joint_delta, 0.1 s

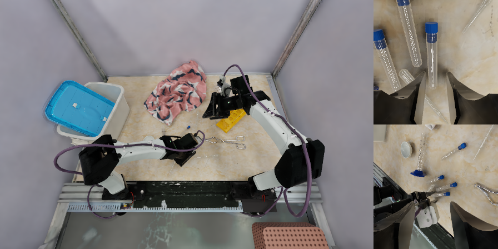R joints 18 85 73 -42 -36 20, 300 -103 203, 28 70 -65, 25 -71 -66, 45. L joints -62 96 53 -27 -5 -11, 155 26 16, 22 -27 -94, -77 -63 0, 27. Camera -107 -23 859, 48 3 -87, 0 -100 -3

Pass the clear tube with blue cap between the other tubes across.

R500500500500500500499 L500522502492495496497
